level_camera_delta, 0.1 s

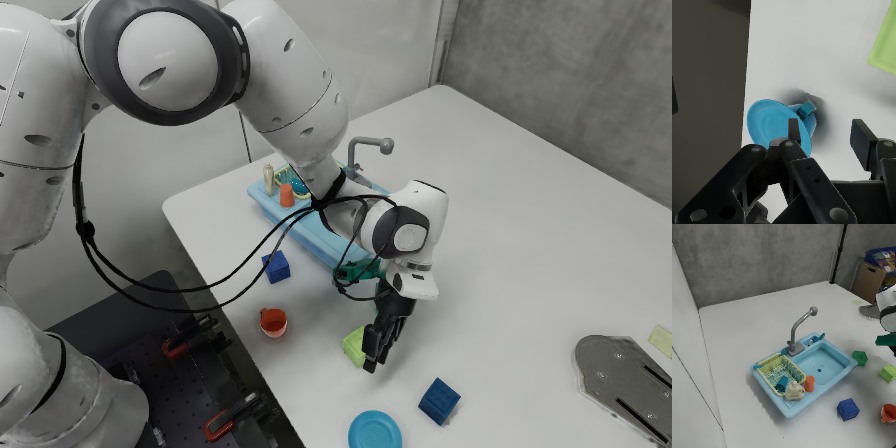R 74 721 296, -25 79 -56, 54 59 59, 43. Camera 828, 0 75 67, 100 0 0

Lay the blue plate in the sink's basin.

R522520476489493517492
